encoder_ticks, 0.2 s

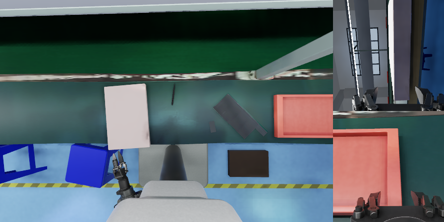R joints -119 23 60 43 57 0 -52, 201 -824 53, 57 0 -82, 0 -100 0, 56. L joints 116 -73 -9 -80 53 24 -75, 102 283 28, 96 27 -5, -5 -1 -100, 70. Camera 296 0 849, 2 4 -100, -1 -100 -4
690,2307,2726,2536,2698,2042,1452,56,3363,1215,1941,1134,2646,2323,1195,70

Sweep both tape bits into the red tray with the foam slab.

716,2304,2701,2525,2697,2045,1453,50,3347,1210,1940,1152,2647,2319,1187,64
